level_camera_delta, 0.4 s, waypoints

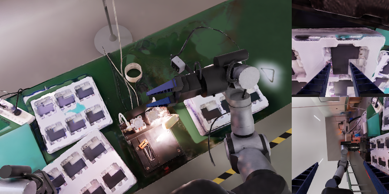R 10 583 211, -97 0 -23, 0 100 0, 103. L -361 900 -33, 1 100 1, -64 0 77, 46. Camera 997, 0 94 35, 100 0 0

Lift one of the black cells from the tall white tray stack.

R500500500500500500500 L500501500500500501483
